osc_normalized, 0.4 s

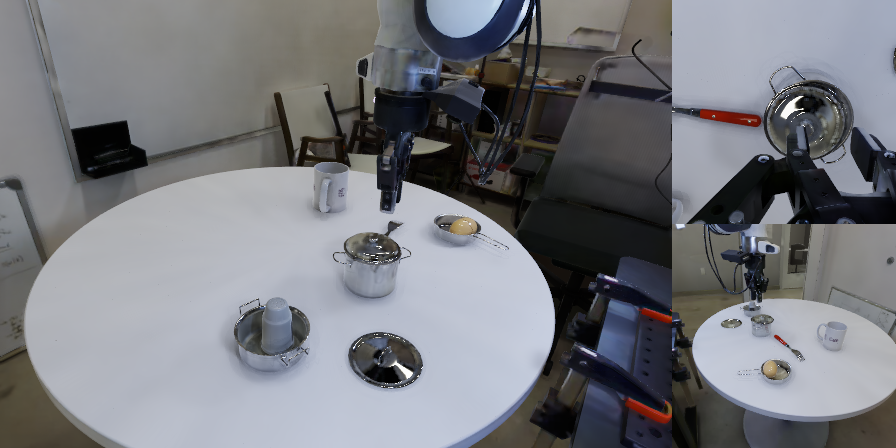R 499 36 165, 0 -2 -100, -30 95 -2, 37. Camera 228 539 414, 53 -71 -46, -79 -61 5

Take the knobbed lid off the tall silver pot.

[0.028, 0.000, -0.138, 0.004, 0.008, 0.001, 0.18]
